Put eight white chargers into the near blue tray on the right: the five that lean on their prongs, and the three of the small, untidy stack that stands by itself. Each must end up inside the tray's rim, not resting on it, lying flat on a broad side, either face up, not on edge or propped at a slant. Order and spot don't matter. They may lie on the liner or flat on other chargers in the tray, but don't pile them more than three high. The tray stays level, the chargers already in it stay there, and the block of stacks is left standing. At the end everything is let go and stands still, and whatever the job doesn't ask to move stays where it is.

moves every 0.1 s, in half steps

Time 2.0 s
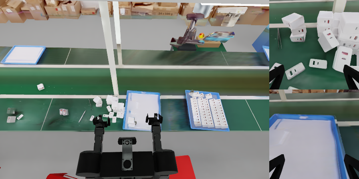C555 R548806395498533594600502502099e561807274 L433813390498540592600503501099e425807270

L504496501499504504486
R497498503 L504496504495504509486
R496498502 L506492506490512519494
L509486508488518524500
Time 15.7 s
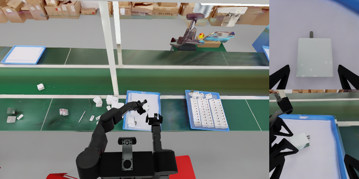C555 R548806395498533595600502502099e561807274 L528827419555579526543499410081e449755361

L483380520508502497500
L471358530516502501500
L454360522518504504500
L441376513520504508500
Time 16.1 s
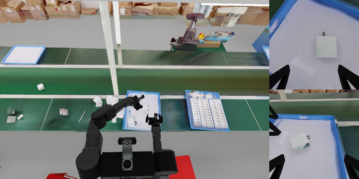C555 R548806395498533595600502502099e561807274 L517808423550581532544508410081e433750363

L442406500517506508500
L449424498517504505500e432484490
L450434497514504505500e439490489
L476450496507502498500
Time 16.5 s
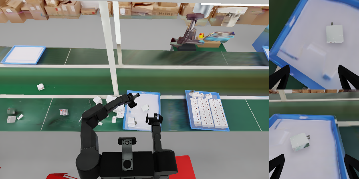C555 R548806395498533595600502502099e561807274 L505798422545581538542518411081e419746361

L465464496509502503500
L452468493511502505500
L432466490513500507500
L453474497507500504500
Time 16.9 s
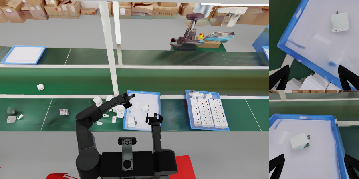C555 R548806395498533595600502502099e561807274 L493795421541581542541525412081e409745358

L463478492507502501500
L456484488510502504500
L436484483510502507500
L450492491504500504500
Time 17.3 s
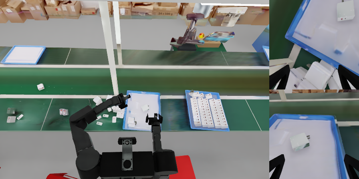C555 R548806395498533595600502502099e561807274 L482793419537580547541531414081e400743353

L457500490506500503500e466510475
L454506484507502504500e463516470
L443514476504500501500
L449504493
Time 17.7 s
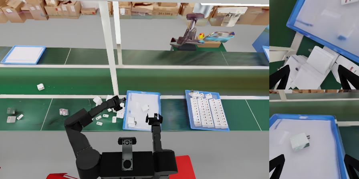C555 R548806395498533595600502502099e561807274 L470797416533581549539535415081e392745348

L457504492504498501500
L459512488507502501500
L446524481507500504500
L452520490502498504500
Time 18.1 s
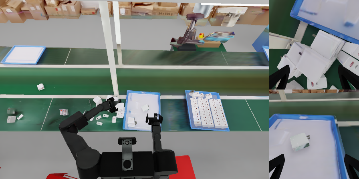C555 R548806395498533595600502502099e561807274 L460800415531579553539540417081e386745342

L464522491501500501500
L466526495504500501500
L459540488
L455538490499498504500
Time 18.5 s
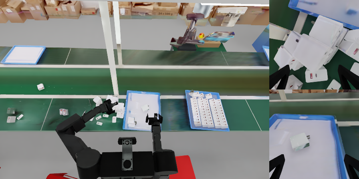C555 R548806395498533595600502502099e561807274 L454805413531578554538542418081e382746339

L474518498
L484516502
L489518503
L482524502
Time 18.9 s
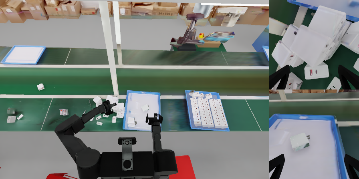C555 R548806395498533595600502502099e561807274 L451809413530578555538543418081e381747337

L482522502e498514490
L482516502e497512492
L486514503
L489504509
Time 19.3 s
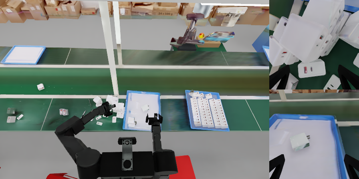C555 R548806395498533595600502502099e561807274 L449813412530579554537542417081e381749336

L487506507
L487506505
L490504504
L493500504
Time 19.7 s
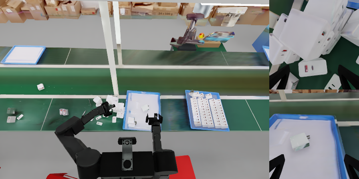C555 R548806395498533595600502502099e561807274 L448814412530579554538542418081e381749336

L496498504
L497498503
L497498503
L497498503
L497498503
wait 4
L497506503500492500500
L496512504500484500500
L504518501499484499500
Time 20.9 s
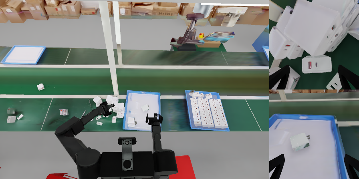C555 R548806395498533595600502502099e561807274 L444815413524579557544543421081e381750335

L513512498500492497500
L518508501
L520508502
L517512505
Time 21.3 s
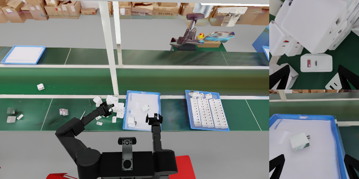C555 R548806395498533595600502502099e561807274 L443817414523579557547543423081e381751335

L514516505
L513518504
L513518504
L514518503
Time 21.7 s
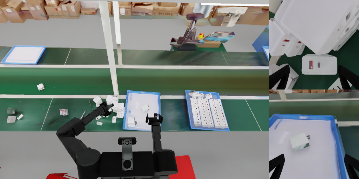C555 R548806395498533595600502502099e561807274 L443819415523578558548543423081e382752335

L516518504
L516518501
L514518503499504499480
L514518503497502500480
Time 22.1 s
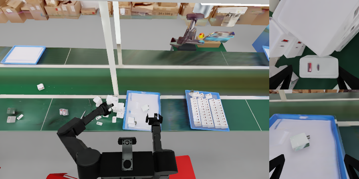C555 R548806395498533595600502502099e561807274 L442821417524578558547543423066e383753336

L513518504499502501490
L516512501
L511508497
L513506498
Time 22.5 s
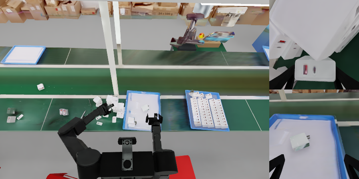C555 R548806395498533595600502502099e561807274 L442822417524578558547543423061e384753336

L513506498
L513506498
L513506498
L510504498
L508502500
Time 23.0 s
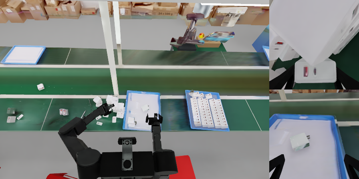C555 R548806395498533595600502502099e561807274 L443823417524578557546543422061e384754337

L506500500
L504500498
L504500498
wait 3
L501500499500500500495
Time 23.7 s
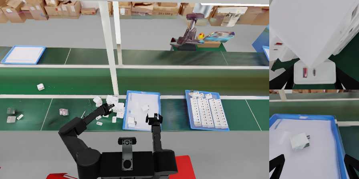C555 R548806395498533595600502502099e561807274 L444823417524578557546543422060e385754337

L501500499500500500495
L501500499500500500495
L500500500500500500495
L499500501500500500495
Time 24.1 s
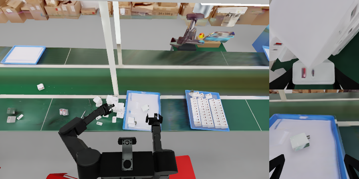C555 R548806395498533595600502502099e561807274 L444824417524578557546543422055e385754337

L499500501500500500495
L500498500500500500508
L503486494
L503474489
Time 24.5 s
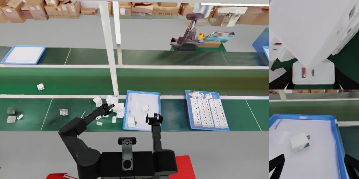C555 R548806395498533595600502502099e561807274 L445823416523579557546543422055e384753336

L507442473
L502418458
L502390455
L510376457504500496500
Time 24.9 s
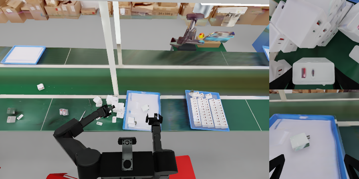C555 R548806395498533595600502502099e561807274 L446812406522581554546540421055e379750332

L531368477507502496500
L540356502510504496500e492470506
L546386536513502493500e515486525
L552426555513498490500
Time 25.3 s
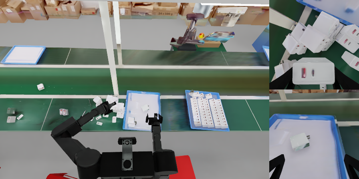C555 R548806395498533595600502502099e561807274 L450794405523580556547542422055e376746332

L559456557505498491500
L551474560505496489500
L542484566507492487500
L541496564505492489500
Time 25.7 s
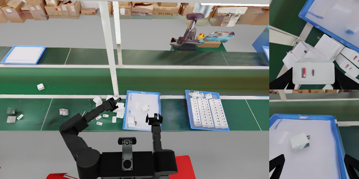C555 R548806395498533595600502502099e561807274 L464792415529576558551539423055e387750341

L529492547507496493500
L528494546505494491500
L535500553505492486500
L549508558504490484500
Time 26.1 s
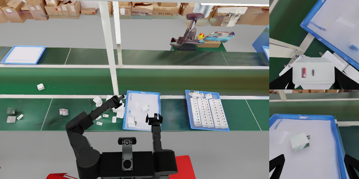C555 R548806395498533595600502502099e561807274 L471794422532573561556537426055e393753345

L536504537504494490500
L530508538503492489500e538524512
L535516542502490483500
L546532544498488479500
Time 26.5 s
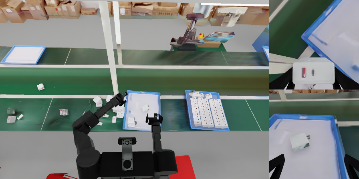C555 R548806395498533595600502502099e561807274 L482796430537567565563532430055e404758349

L534526525498494487500
L530524526498490484500
L536524535501488479500
L546538536497488477500
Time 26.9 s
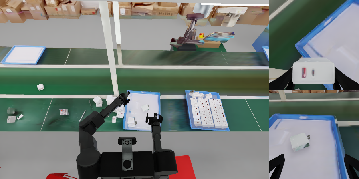C555 R548806395498533595600502502099e561807274 L491801436542561567570525433055e413762351

L536528518494492486500
L530526518495490485500
L536526529498486476500
L539538529495486476500
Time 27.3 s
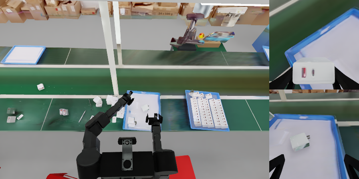C555 R548806395498533595600502502099e561807274 L500807440546555569577514438055e424766352

L554544516494490477500
L548544519494488480500
L543542522495488482500
L541548515494492489500
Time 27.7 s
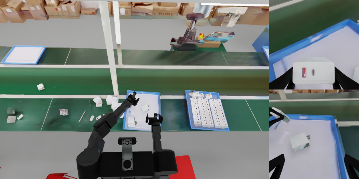C555 R548806395498533595600502502099e561807274 L511813443550549571581503441055e437769353

L538556512494494497500
L521538512
L491528495486496509500
L470524482479498516500
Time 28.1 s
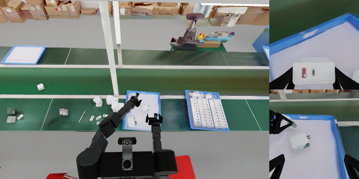C555 R548806395498533595600502502099e561807274 L517820443548553570582500443056e447768354

L477516484486500509500
L474524484486500509500
L474532481482498510500
L476532482485498510500
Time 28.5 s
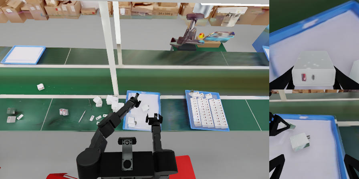C555 R548806395498533595600502502099e561807274 L515823439543564563583500444055e445768354

L478528485487500507500
L480528486489500506500
L480528489487498507500
L480530489486498509500
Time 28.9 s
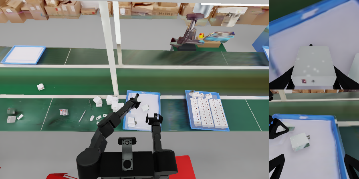C555 R548806395498533595600502502099e561807274 L513826437541570558582500443055e445768354

L481526493489498509500
L477524495487498510500
L483516498490498507500
L486508506496498504527
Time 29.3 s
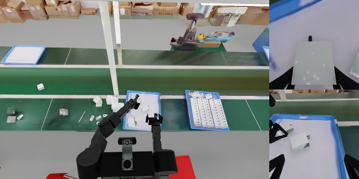C555 R548806395498533595600502502099e561807274 L512830435537576554582500443060e445768354

L489504506499498501527
L490498507500498500516
L493494507
L493494507
